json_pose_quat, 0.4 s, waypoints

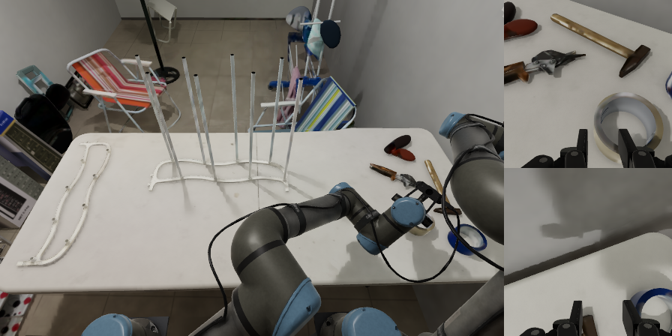R 414 -896 190, -22 -36 -91, -93 36 9, 39. L 382 -615 120, 41 -59 -69, -82 -57 0, 31. Camera -60 -19 927, 62 -2 -78, -2 -100 1
{"right": {"position": [0.414, -0.896, 0.190], "rotation": [0.199, 0.559, -0.800, 0.085], "gripper": 0.039}, "left": {"position": [0.382, -0.615, 0.120], "rotation": [0.182, 0.815, -0.428, 0.346], "gripper": 0.031}}

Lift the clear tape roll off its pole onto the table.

{"done": true}
